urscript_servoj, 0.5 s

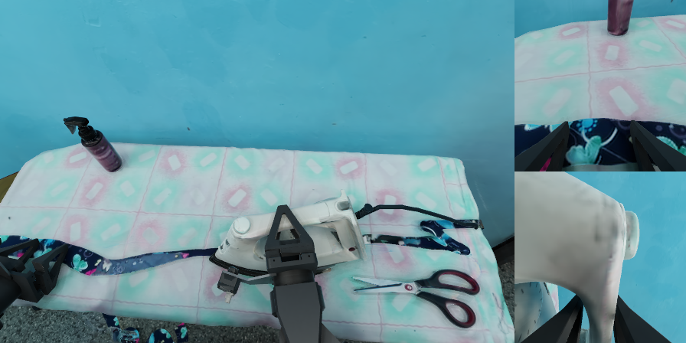R joints -9 37 46 -108 59 -2 37, 431 -153 117, 98 18 0, 0 3 100, 26. L joints -12 -17 8 103 18 -11 -31, 388 299 12, 87 -9 -48, -11 -99 -1, 61. Camera 239 -159 560, 52 10 -85, 8 -99 -7
servoj([-0.1595, 0.6426, 0.7944, -1.8829, 1.0366, -0.0324, 0.6441]) # right
rq_move(188) # right
servoj([-0.2093, -0.2911, 0.1387, 1.7982, 0.3127, -0.1874, -0.5473]) # left
rq_move(99) # left

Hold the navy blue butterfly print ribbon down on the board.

servoj([-0.1755, 0.5532, 0.8313, -1.8971, 1.0902, 0.0518, 0.7113]) # right
rq_move(255) # right
servoj([-0.2079, -0.2920, 0.1347, 1.7929, 0.3193, -0.1908, -0.5597]) # left
